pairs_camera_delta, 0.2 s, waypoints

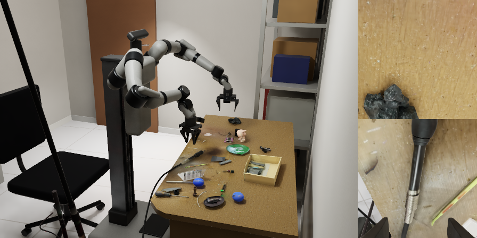R 60 114 1769, 2 94 33, 84 17 -52, 42. L 301 -60 2185, 1 94 34, -98 -5 18, 89. Camera 821, 0 -94 -34

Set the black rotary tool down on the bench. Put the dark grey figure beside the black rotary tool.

R: position x=+3 y=+12 z=+15 rotation rx=+0.5 ry=+2.6 rz=+1.3 grip=-1 | L: position x=+37 y=-7 z=+42 rotation rx=+0.1 ry=-2.2 rz=-0.1
